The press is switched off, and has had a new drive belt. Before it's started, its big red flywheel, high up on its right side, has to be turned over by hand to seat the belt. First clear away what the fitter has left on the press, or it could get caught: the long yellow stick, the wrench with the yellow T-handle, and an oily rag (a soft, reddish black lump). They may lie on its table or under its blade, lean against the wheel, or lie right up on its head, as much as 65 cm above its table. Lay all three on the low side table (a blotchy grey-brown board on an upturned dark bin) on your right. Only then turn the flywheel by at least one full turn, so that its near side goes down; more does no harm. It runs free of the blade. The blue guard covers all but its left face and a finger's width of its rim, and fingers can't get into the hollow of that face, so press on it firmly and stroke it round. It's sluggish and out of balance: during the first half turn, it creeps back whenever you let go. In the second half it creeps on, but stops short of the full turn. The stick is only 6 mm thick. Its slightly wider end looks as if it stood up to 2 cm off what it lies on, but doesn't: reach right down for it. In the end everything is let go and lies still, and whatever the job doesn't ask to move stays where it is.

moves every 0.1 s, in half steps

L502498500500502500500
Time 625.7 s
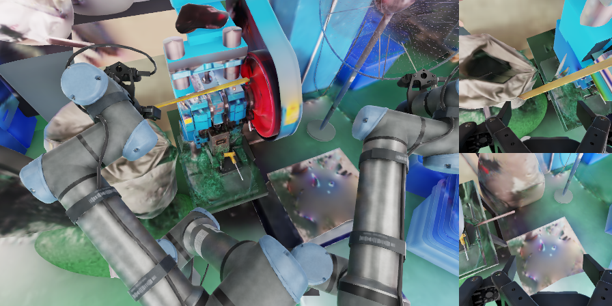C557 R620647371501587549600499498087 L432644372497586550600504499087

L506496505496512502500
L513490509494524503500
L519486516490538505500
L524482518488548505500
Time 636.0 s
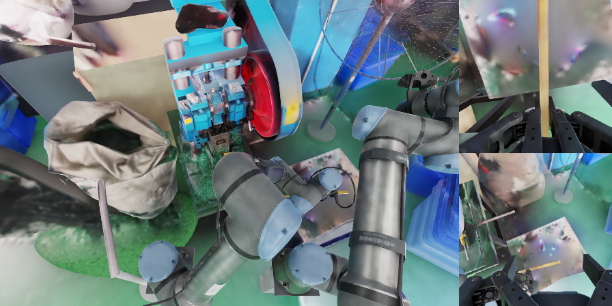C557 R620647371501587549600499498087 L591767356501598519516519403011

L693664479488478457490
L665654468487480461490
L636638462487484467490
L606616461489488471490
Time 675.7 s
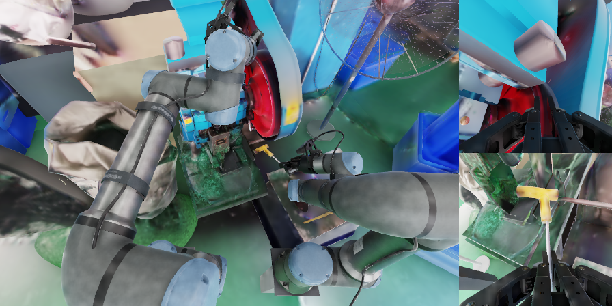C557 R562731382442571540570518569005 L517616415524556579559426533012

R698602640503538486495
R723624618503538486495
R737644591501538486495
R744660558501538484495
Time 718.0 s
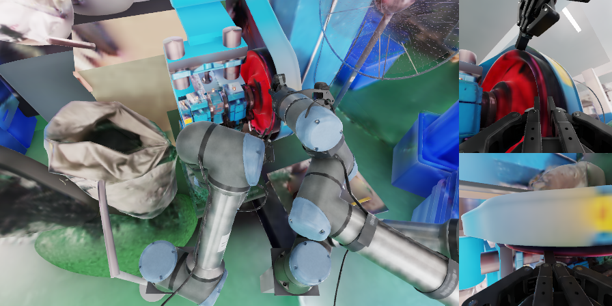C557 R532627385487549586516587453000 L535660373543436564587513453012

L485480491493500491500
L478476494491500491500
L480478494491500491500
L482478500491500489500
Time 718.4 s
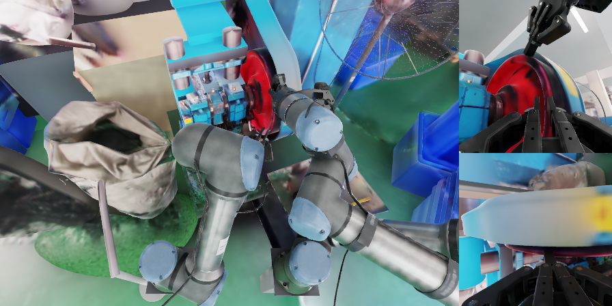C557 R532627385487549586516587453000 L532656372540438567588506453012

L483476507489500489500
L483474511489502489500
L489482507493502493500
L487482509493500491500
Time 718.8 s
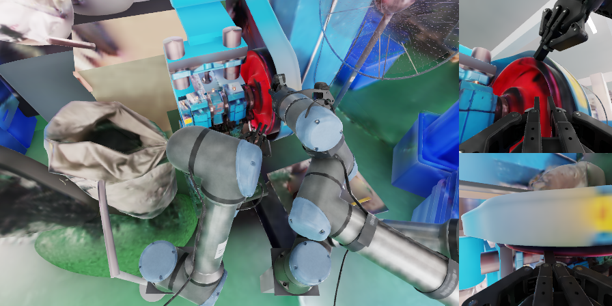C557 R532627385487549586516587453000 L529652374537439571588498452012

L487480511491498489500
L483474513489498487500
L485476515487500487500
L485476515487500487500
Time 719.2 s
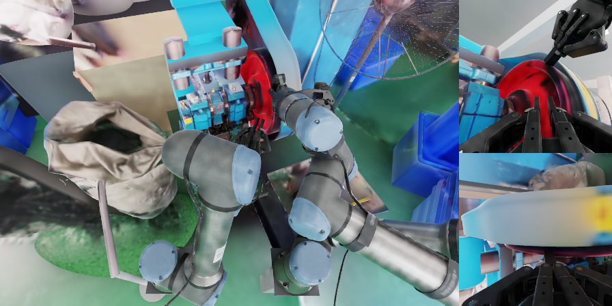C557 R532627385487549586516587453000 L526648376532442575588487454012

L487480513489500487500
L487482513489498489500
L484482517487498487500
L487482515487498489500
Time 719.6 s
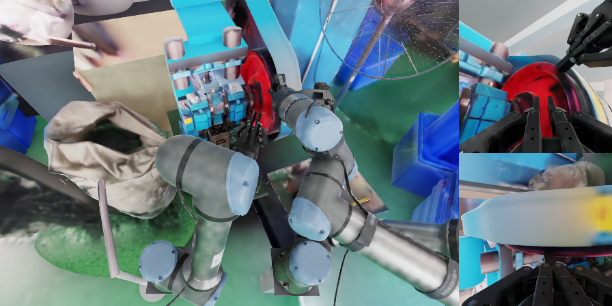C557 R532627385487549586516587453000 L524645379526446580587477456012

L489482515485498489500
L489480515481498490500
L489482511483500490500
L493492505492500495500
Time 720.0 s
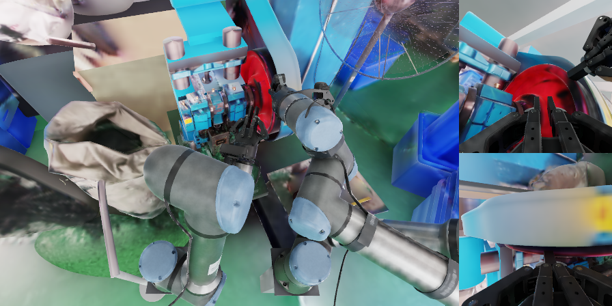C557 R532627385487549586516587453000 L522642382523453585586468460012

L500498500
hold
hold
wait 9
L495494508488500497500
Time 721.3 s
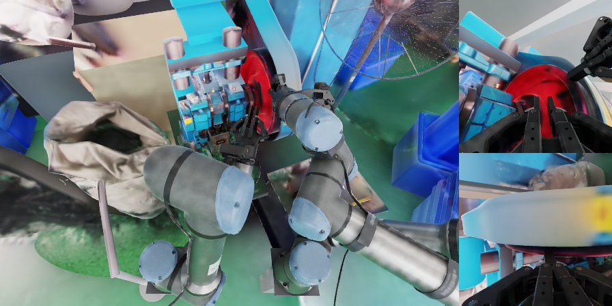C557 R532627385487549586516587453000 L521642382522453586585467460012

L489486515479500492500
L489486513481500492500
L489488513481500492500
L488488517477500492500
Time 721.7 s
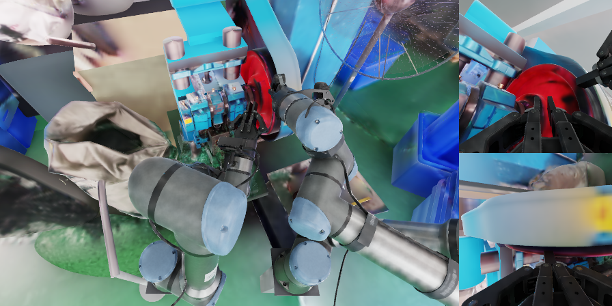C557 R532627385487549586516587453000 L520639385521464591584458464012

L489488513481500492500
L489488515481500492500
L488490517477500492500
L484480521469500489500
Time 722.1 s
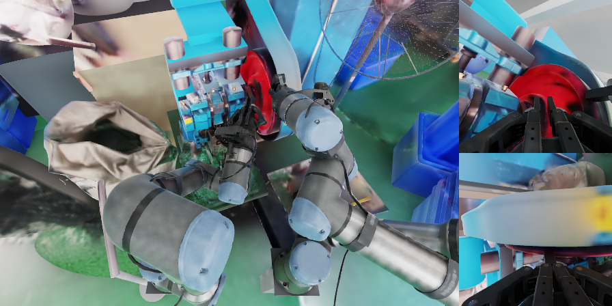C557 R532627385487549586516587453000 L518637388519476595581449471012

L486480519469500489500
L488478521469500489500
L490480521469500489500
L490480523469500489500
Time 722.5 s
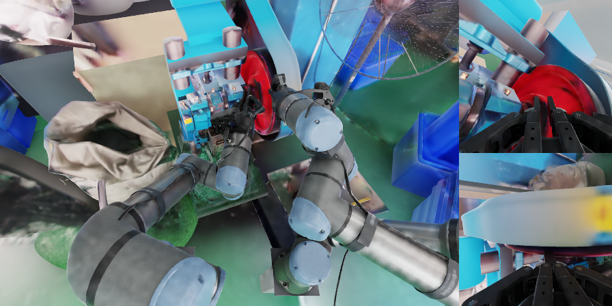C557 R532627385487549586516587453000 L516633391518495598578439482012

L490480521469500487500
L494478522471500487500
L496478522473500490500
L498482518480500494500
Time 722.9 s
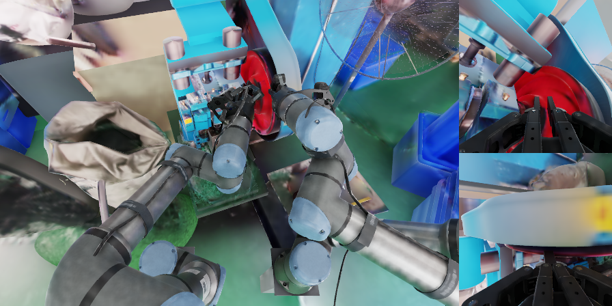C557 R532627385487549586516587453000 L515629395519511598573432494012

L496484518481500492500
L498484520479500492500
L498484520481498492500
L500484520482498494500
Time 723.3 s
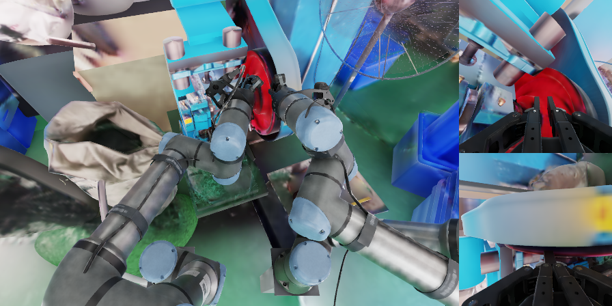C557 R532627385487549586516587453000 L515626398519522596570429503012

L502484520481500492500
L504480522479500492500
L504482524481500492500
L504484526481500492500
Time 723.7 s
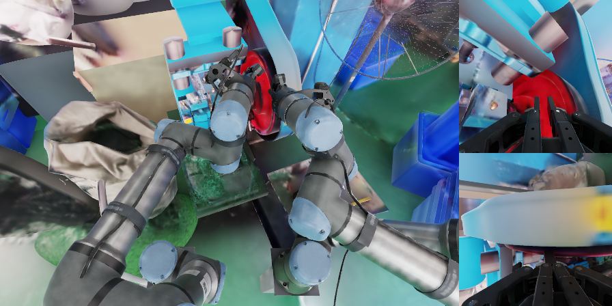C557 R532627385487549586516587453000 L516623402520533592567427512012

L504484528481500492500
L502488518486500495500
L502490518486500497500
L502492522484500495500
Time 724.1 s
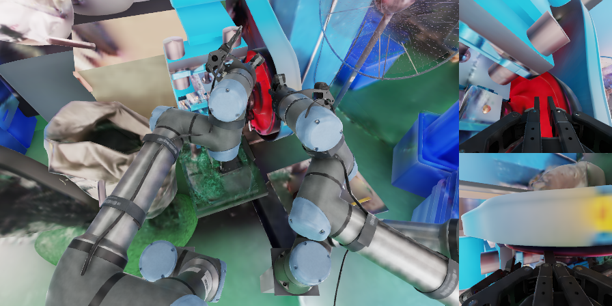C557 R532627385487549586516587453000 L516621406521541588565426519012

L503486530481500492500
L504492524486500495500
L504492524486500495500
L504492526484500495500
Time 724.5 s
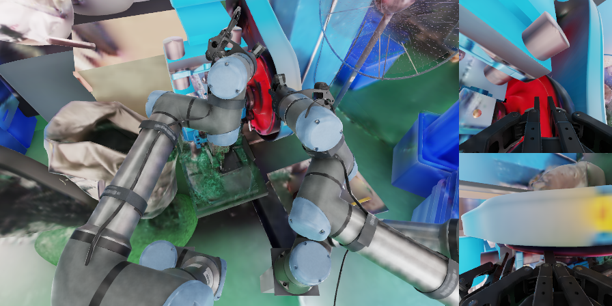C557 R532627385487549586516587453000 L517618410523549584562426526012

L503488530483498492500
L502492526484500495500
L506498527486500495500
L508502529484500495500
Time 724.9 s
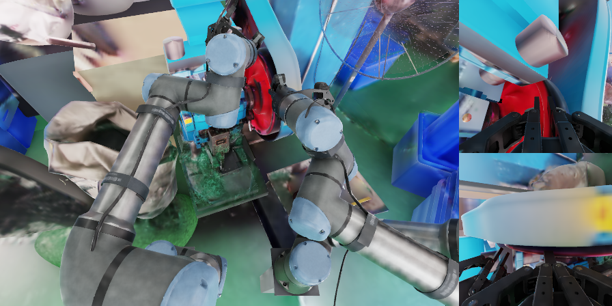C557 R532627385487549586516587453000 L518617415525556579559427533012

L511504531484498495500
L509504529484500495500
L506508525486500495500
L502510520488500495500
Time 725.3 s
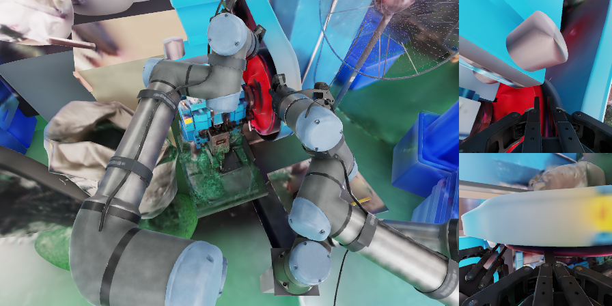C557 R532627385487549586516587453000 L520618419527562574557428540012

L501512512492498497500
L501510506
L502508500
L504508500
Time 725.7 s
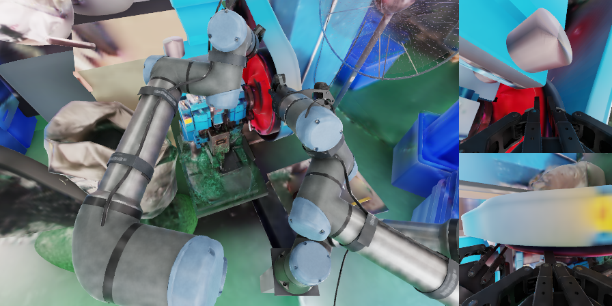C557 R532627385487549586516587453000 L520619420527564572556429542012

L502510500
L502510500
R502494496 L504508498502500500500
R505486492 L507506495504502500500
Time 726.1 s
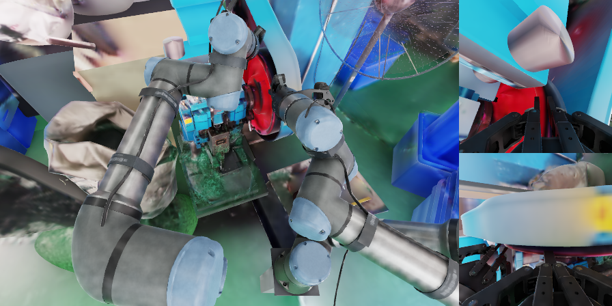C557 R533627385488549586517587453000 L520619420526563573556428541012

R505480490 L507504491506502503500
R503480490 L509502487508502503500
R501480488 L509502485508500505500
R503480486 L509504485510500503500
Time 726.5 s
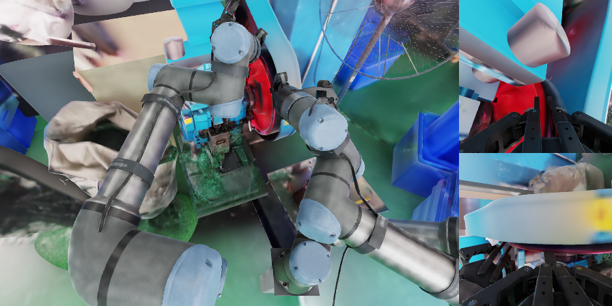C557 R533624383488549586517586453000 L521619418525559577558427537013

R503482488 L509504487506502503500
R503484488 L507506489506502503500
R501484490 L507506491504502502500
R501484490 L507506491506500503500
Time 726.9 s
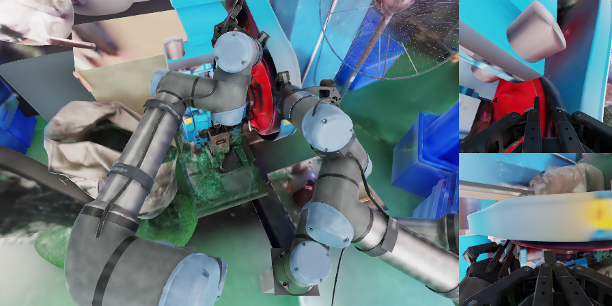C557 R533621381488549586517586453000 L522618416525556579559426533013

R503486492 L507506493
R505488492 L507506493504500502500
R507488493 L507506493
R507488495 L507506493504502502500
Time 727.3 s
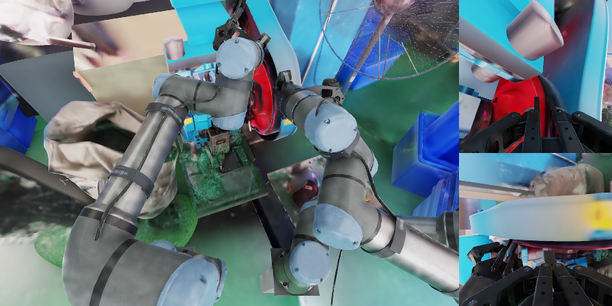C557 R534620379488549586517586453000 L522618415523553581560426531013

R507488495 L507508493
R504490496 L507508493504502502500
R504492496 L507508495
R504494498 L504508496
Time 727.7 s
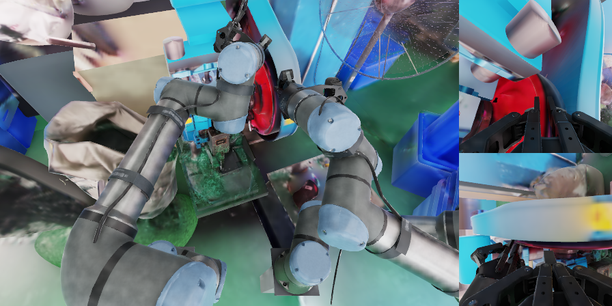C557 R535619379488549586517586453000 L522618414523552583561426529013

R504494498 L504508498
R504494498 L504508498
R506494499 L504508498
R506494499 L504508498
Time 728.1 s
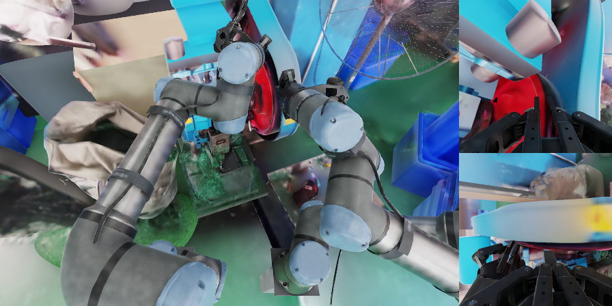C557 R536618379488549586517586453000 L522618414523552582561426529013

R506494501 L504508496
R506492501 L504508498500500500500
R506494501 L504508498
R506494499 L504508498
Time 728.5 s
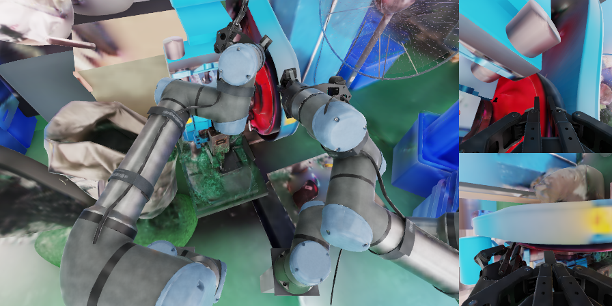C557 R536617379488549586517587453000 L523617414523551583561426529013

R506496499 L504508498
R506494499 L504508498
R506494501 L504508498
R506494501 L504508498
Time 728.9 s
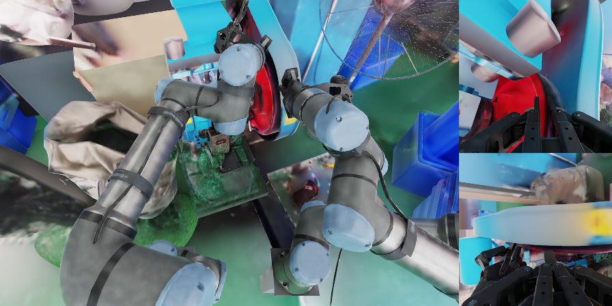C557 R537617378488549586517587453000 L523617414523551583561426529013

R504496500 L504508498
L504508498
L504508498
L504508498
L504508500
L504508500
L504508500
L504508500
L504508500
L504508500
L504508500
L504508500
L504508500
R510498501 L504508496502502502500
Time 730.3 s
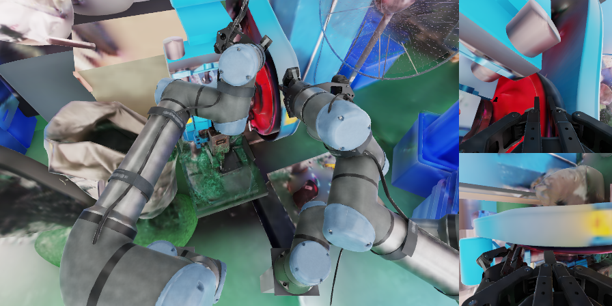C557 R538617378488549586517587453000 L523617414523551583561426529013

R522496504 L507510495504502502500
R530494507 L509508489508502503500
R529498509 L509508487508500503500
R527502508 L512508481512502505500
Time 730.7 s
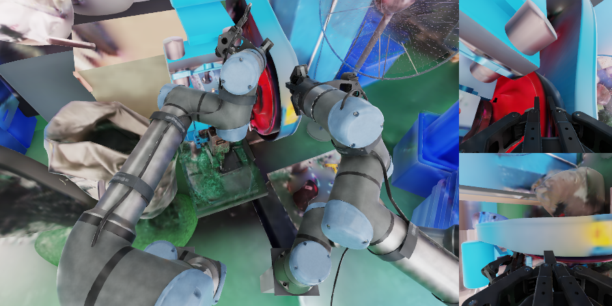C557 R543615379487549586516587453000 L523617412522546586562425524013

R527502508 L512510479513502507500
R527500508 L512510475515502507500
R525502510 L514510473515500507500
R527502510 L514512473517500508500
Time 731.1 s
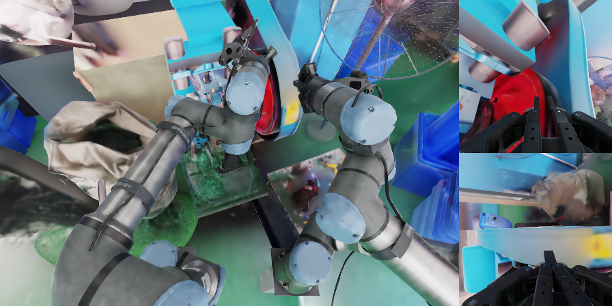C557 R548615381487549586516587453000 L525617407520537591565426516013

R527502510 L514514473517502508500
R518502506 L514514473519502508500
R506504505 L515516471517502508500
R496504502 L515516471519500508500
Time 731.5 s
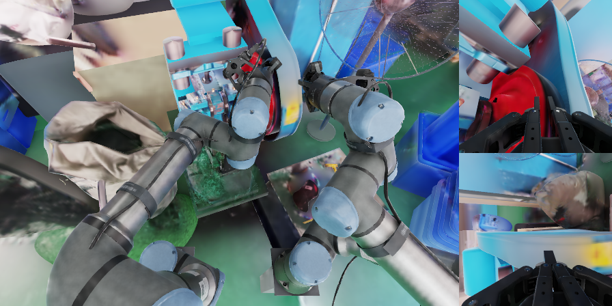C557 R551615382487549586517587453000 L527618402519526595568427506013

R498504502 L514518473519500508500
R498504500 L512518473519500510500
L512520473519502510500
L512520473519502510500
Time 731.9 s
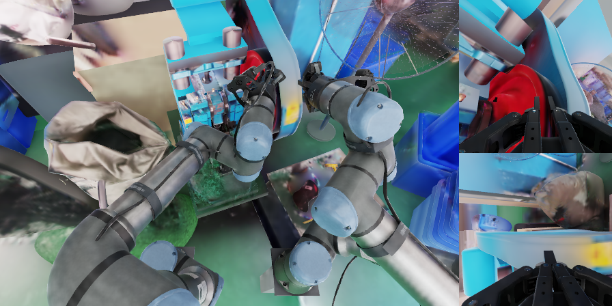C557 R551615382488549586517587453000 L529619397518513597572431496013

L512520475519500508500
L512522477519500508500
L512522477519500510500
L512524477519500510500
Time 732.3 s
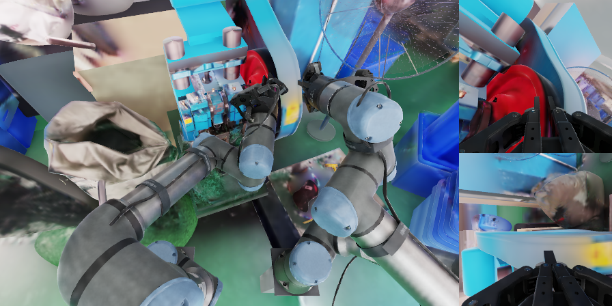C557 R551615382488549586517587453000 L530621392518501598575435487013

L512524477519500510500
L512526477519500508500
L510526477519500510500
L510528477519500510500
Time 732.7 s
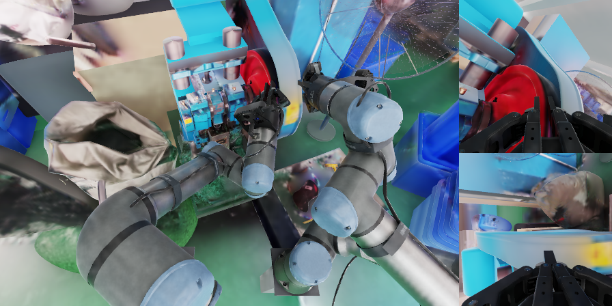C557 R551615382488549586517587453000 L532624388518488598578441479013

L510528479519502510500
L510528481519500508500
L510528481519500510500
L508530481519500510500
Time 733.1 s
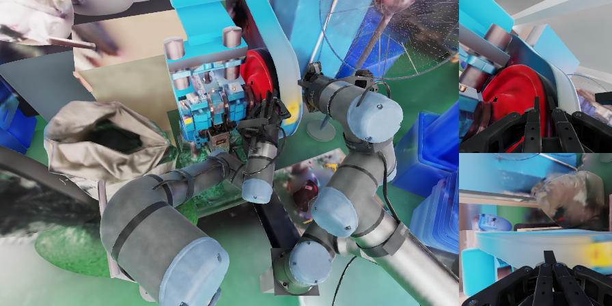C557 R551615382487549586517587453000 L533627383519476595581449471013

L508530483519500510500
L507530485519500508500
L507530485521498508500
L507532485521500510500
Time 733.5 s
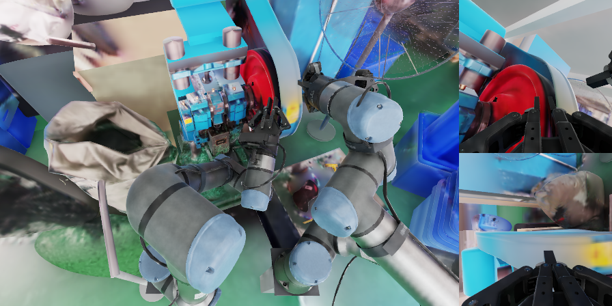C557 R551615382488549586517587453000 L535631380520464591583457465013

L507534485519500510500
L507534487519500510500
L505532488519500508500
L505532490521500510500
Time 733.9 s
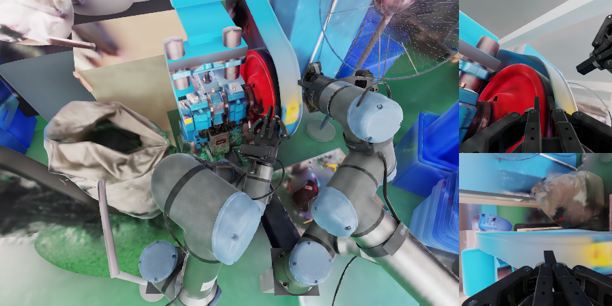C557 R551615382488549586517587453000 L536636377522453585585466459013

L505532492519500510500
L505534492517500512500
L505534494513500511500
L503534494511502513500
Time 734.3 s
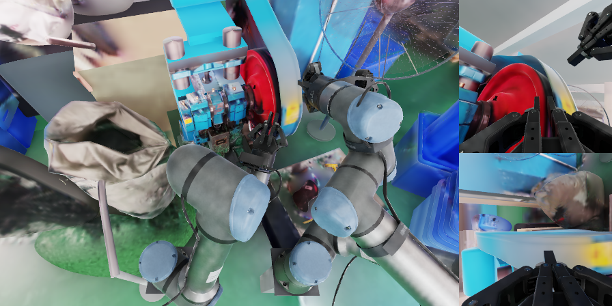C557 R551615382488549586517587453000 L537641374526445579587477456013

L502534496511502513500
L502534496511502513500
L502534498511500513500
L502536498511500513500
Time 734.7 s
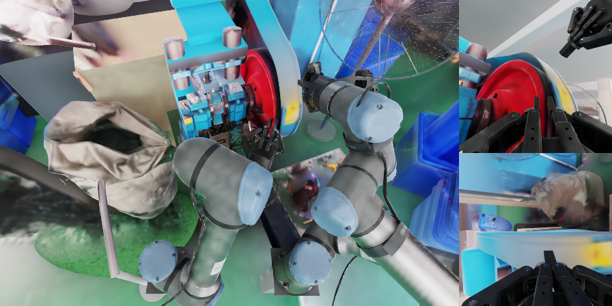C557 R551615382488549586517587453000 L537646373531442575587486453013

L502534500511500513500
L500524502507500511500
L500522504505500508500
L500522504505500508500
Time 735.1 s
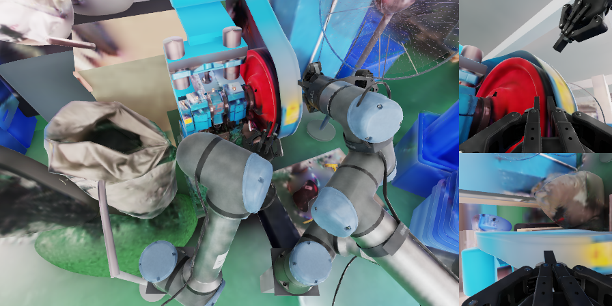C557 R551615382488549586517587453000 L537650372535439571588495452013

L500526504505500508500
L500522504505498508500
L500522504505498508500
L499520506505498508500
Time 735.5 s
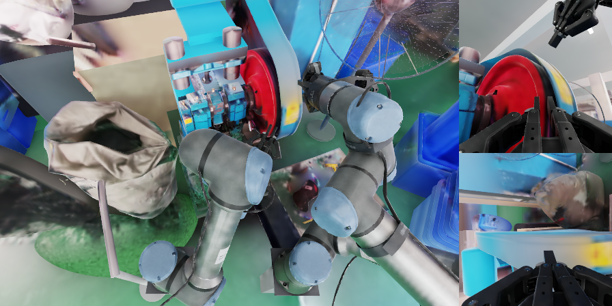C557 R551615382488549586517587453000 L538654372538438568588502452013

L499518506503500506500
L499514506
L499514506502500504500
L499512506
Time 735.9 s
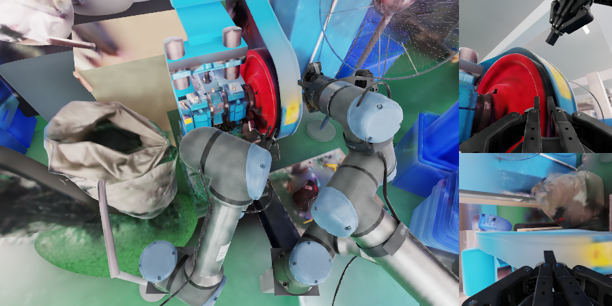C557 R551615382488549586517587453000 L538656372540437567588505452013

L499514506503498506500
L499512506
L499512506504498504500
L497512506
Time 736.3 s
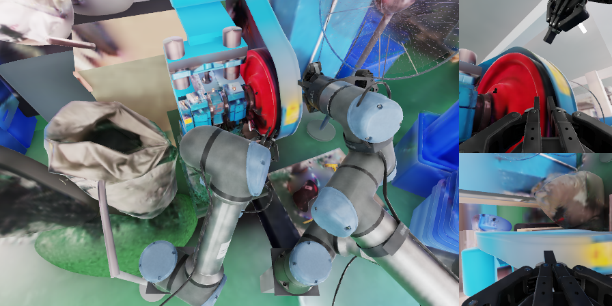C557 R551615382488549586517587453000 L538657372541436565588508453013

L497512506502500504500
L497510506
L499508506
L497508506502498502500
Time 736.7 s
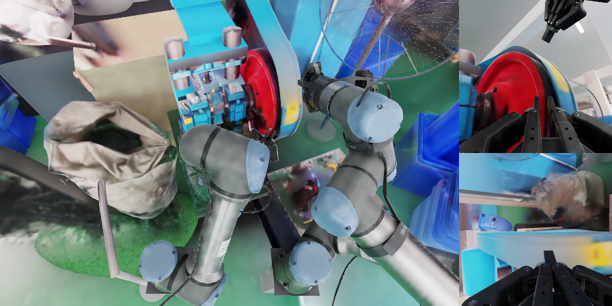C557 R551615382488549586517587453000 L538658372542436565588510453013

L497510506
L499510506
L497508506500500502500
L497508506502500504500
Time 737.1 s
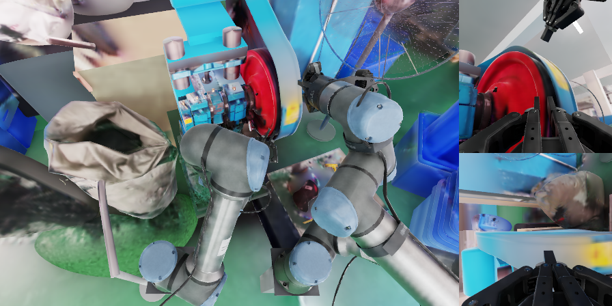C557 R551615382488549586517587453000 L538659372543436564587512453013

L497510506
L497510506
L497508506502498502500
L499506506
